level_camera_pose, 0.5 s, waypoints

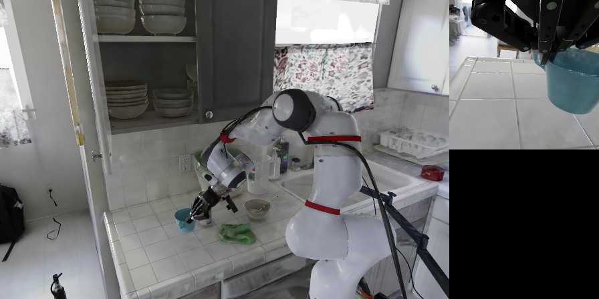R -142 672 1029, -68 72 -14, -35 -15 93, 4. Camera 995, 0 34 94, 100 0 0
R464668507432572486465485593004

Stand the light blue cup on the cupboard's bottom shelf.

R456622504432572512502485599000
